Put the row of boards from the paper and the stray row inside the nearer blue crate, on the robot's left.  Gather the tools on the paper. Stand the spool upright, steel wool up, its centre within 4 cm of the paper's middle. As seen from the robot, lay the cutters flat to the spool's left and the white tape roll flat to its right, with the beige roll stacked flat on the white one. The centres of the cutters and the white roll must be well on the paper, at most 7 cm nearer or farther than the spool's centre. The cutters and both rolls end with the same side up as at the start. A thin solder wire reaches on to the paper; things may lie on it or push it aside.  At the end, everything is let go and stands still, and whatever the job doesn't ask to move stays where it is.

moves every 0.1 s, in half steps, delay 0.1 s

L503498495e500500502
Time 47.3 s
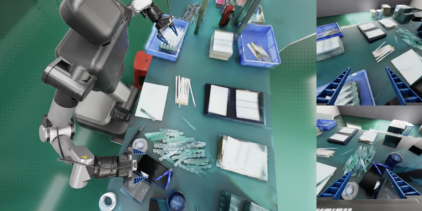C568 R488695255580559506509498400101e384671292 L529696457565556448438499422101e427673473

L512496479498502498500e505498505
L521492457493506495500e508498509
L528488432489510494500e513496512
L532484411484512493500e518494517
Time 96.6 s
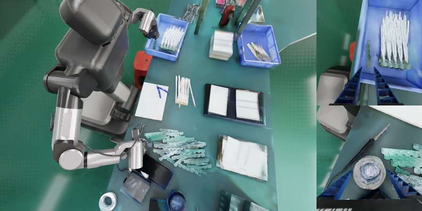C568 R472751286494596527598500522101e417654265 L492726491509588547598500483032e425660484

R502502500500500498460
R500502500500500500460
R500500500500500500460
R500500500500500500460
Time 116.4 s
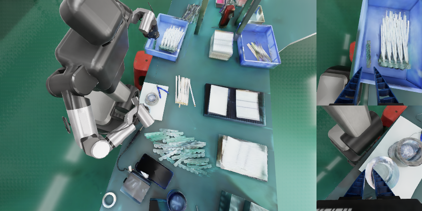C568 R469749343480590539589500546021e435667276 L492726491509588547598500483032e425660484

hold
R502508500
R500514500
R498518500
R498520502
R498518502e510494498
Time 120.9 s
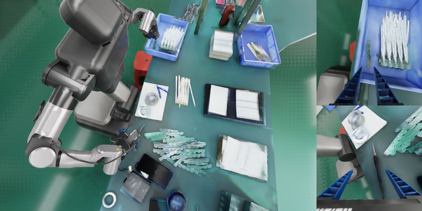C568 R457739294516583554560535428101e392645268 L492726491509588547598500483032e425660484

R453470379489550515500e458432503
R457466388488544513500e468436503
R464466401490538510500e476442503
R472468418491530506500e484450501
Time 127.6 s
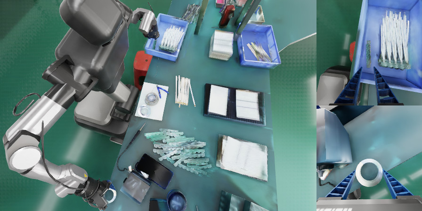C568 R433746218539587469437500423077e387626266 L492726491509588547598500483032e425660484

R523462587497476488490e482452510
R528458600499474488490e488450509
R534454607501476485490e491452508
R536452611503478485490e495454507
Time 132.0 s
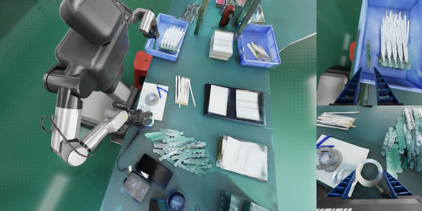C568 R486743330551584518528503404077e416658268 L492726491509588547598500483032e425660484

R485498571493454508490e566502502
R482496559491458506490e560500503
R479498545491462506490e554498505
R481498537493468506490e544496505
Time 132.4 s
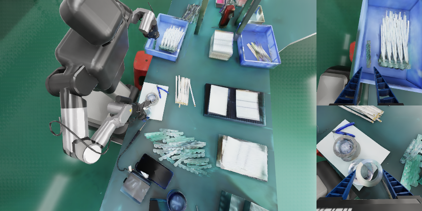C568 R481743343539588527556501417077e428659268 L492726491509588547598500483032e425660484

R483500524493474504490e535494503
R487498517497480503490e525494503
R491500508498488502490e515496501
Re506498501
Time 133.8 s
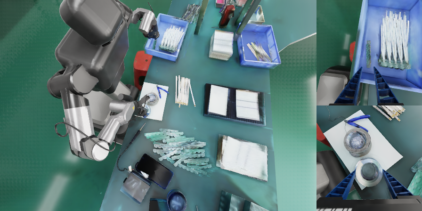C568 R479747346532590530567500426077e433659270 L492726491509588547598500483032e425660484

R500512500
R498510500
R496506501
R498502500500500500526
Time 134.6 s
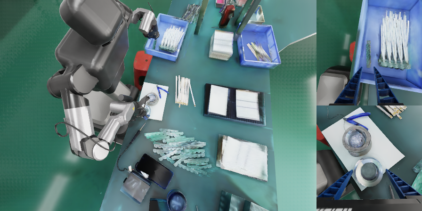C568 R478749346533590530568500426101e433660270 L492726491509588547598500483032e425660484

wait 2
R500490500
R500478500
R502472500
R506470499
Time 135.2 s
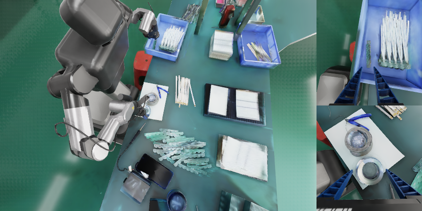C568 R478746347532590530568500426101e433659269 L492726491509588547598500483032e425660484

R504482499
R505492497
R503498497
R503498497
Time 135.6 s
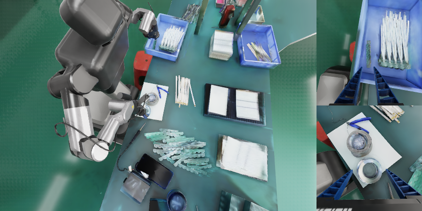C568 R478743346533590530568500426101e434657268 L492726491509588547598500483032e425660484

R503498497
R502498500
R502498500
hold
R506470501500502500500e503492495
R511406502502504500500e505474487
R507360503502500498500e508458480
R500384500e507464484
R500446500e505484493
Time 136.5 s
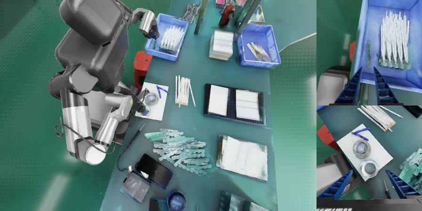C568 R478723347529590532568503427101e434652266 L492726491509588547598500483032e425660484

R503482495496502493500
R492494500495502495500
R492494500495502495500
R492494500495502495500
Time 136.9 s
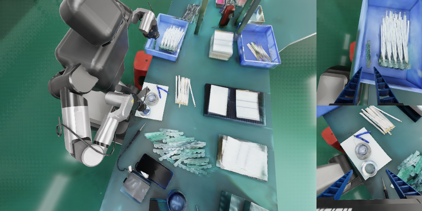C568 R479722346530590531568503427101e434651265 L492726491509588547598500483032e425660484

R492494500495502495500
R492494500495502495500
R492494500495502495500
R492494500495502495500
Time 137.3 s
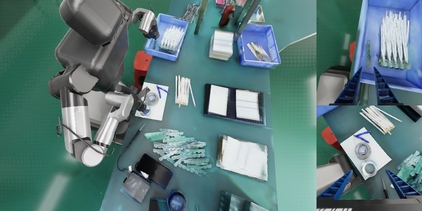C568 R479722346530590531568503427101e434651265 L492726491509588547598500483032e425660484

R492494500495502495500
R492494500495502495500
R492494500495502495500
R492494500495502495500
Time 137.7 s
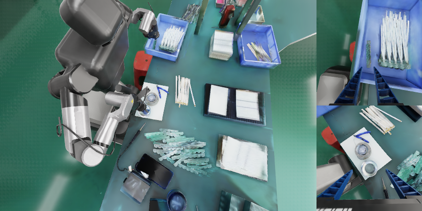C568 R479722346530590531568503427101e434651265 L492726491509588547598500483032e425660484

R492494500495502495500
R500500500500500500500
hold
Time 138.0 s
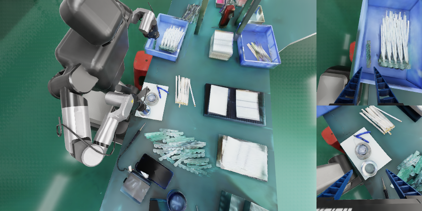C568 R479722346530590531568503427101e434651265 L492726491509588547598500483032e425660484

hold
hold
hold
hold
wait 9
done
